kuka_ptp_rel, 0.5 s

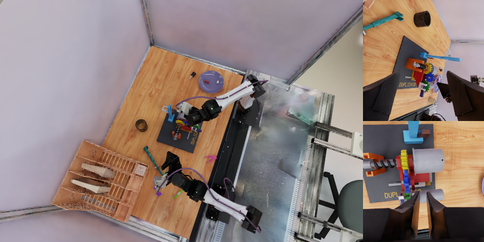R joints 47 95 83 -56 30 40, 293 -92 162, 59 -11 -80, -2 -99 12, 14. L joints -8 60 47 -15 13 -61, 322 191 222, 82 -34 -47, 27 -51 82, 84. Camera 214 303 1349, 10 -28 -95, -94 -34 0

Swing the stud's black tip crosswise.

R: PTP_REL {A1 -0.10, A2 0.18, A3 0.13, A4 -0.32, A5 0.07, A6 -0.21}
R: GRIP(13.2)
L: GRIP(84.2)
